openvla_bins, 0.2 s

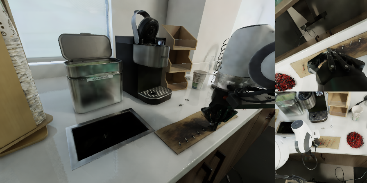R 292 138 469, -4 90 43, -99 0 -11, 4. Camera 331, 4 -91 -42

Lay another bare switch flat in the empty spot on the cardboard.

128 124 126 128 128 128 67
